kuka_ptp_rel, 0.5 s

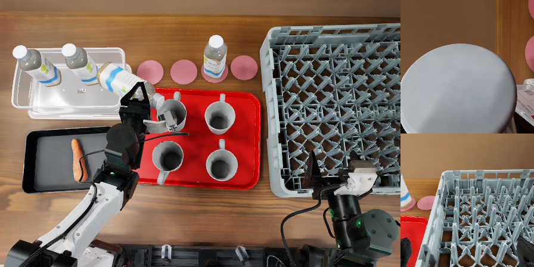R joints -16 22 21 -14 -15 -4, 252 -275 233, 96 1 -27, 1 -100 -1, 88. L joints -14 84 31 38 -12 93, 413 171 193, 97 -6 -23, -23 10 -97, 56. Camera 145 5 880, 23 2 -97, 2 -100 -2

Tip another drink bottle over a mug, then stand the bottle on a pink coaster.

R: GRIP(88.4)
L: PTP_REL {A1 -0.99, A2 3.57, A3 0.69, A4 2.00, A5 1.00, A6 5.17}
L: GRIP(15.2)
